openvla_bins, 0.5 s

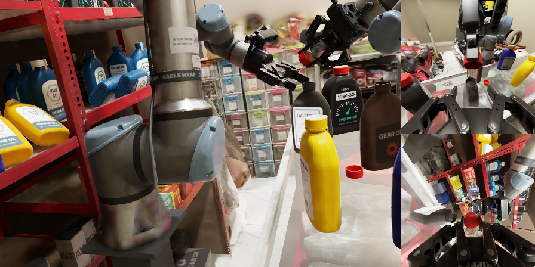R 277 -197 925, -57 43 70, -46 -87 17, 39. L 271 -133 959, 74 51 -44, -64 31 -71, 79. Camera 380, -16 -95 -28

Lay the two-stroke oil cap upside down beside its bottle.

128 127 128 131 127 127 69 128 111 120 127 130 125 207
